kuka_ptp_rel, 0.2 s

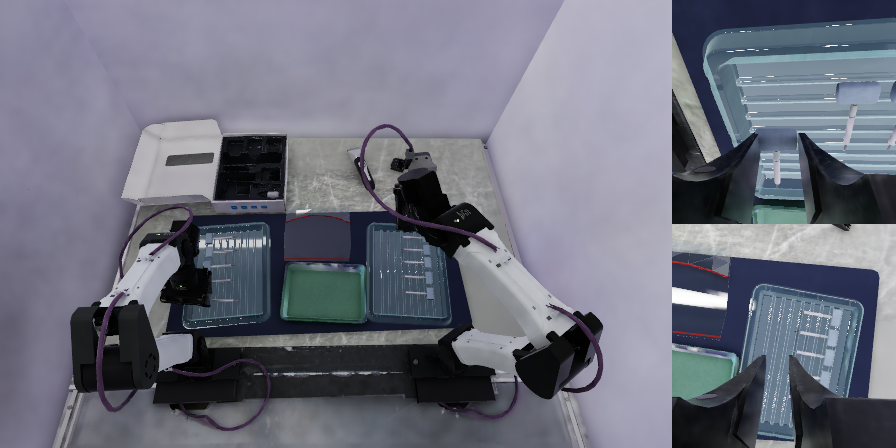R joints 31 68 67 -45 21 17, 286 -184 243, 75 5 -66, 10 -99 3, 20. L joints 1 70 39 -63 -10 -88, 152 303 56, -8 16 -98, 100 0 -8, 31. Camera -177 2 965, 52 -3 -86, -2 -100 3

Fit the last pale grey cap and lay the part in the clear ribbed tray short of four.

R: PTP_REL {A1 -0.18, A2 0.14, A3 0.27, A4 -0.12, A5 -0.14, A6 -0.05}
R: GRIP(20.4)
L: PTP_REL {A1 0.37, A2 -0.03, A3 -0.15, A4 0.11, A5 -0.03, A6 0.01}
L: GRIP(0.0)
